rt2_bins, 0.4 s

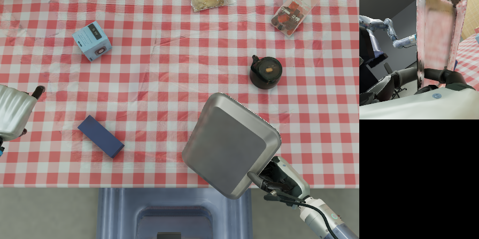R 185 -166 194, 13 97 20, 82 0 -57, 1, tips 8 103 99, -10 111 138, -16 91 88, -32 91 75, -50 89 66. L 330 334 176, 19 -9 -98, 89 -41 21, 92, tips 14 73 134, 26 151 141, 27 87 81, 43 82 71, 59 85 60. Camera 156 -7 862, 22 -1 -98, 0 -100 2

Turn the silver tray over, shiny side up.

0 138 131 134 89 91 160 255 128 128 128 128 128 128 128 128 128 128 128 128 128 128 128 128 128 128 128 128 128 5 128 128 128 128 128 128 128 128 128 128 128 128 128 128 128
